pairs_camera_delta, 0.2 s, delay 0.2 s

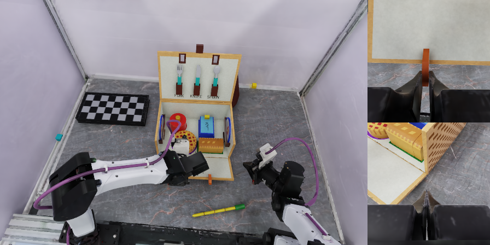R 236 158 854, -51 -47 72, 84 -44 32, 0. L -25 207 835, -3 10 99, 100 5 2, 9. Camera 884, 2 -55 -83

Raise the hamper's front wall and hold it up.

R: rotation rx=+0.1 ry=+0.0 rz=+0.0 | L: position x=-1 y=-80 z=-22 rotation rx=-0.6 ry=+1.4 rz=+1.0 grip=-8
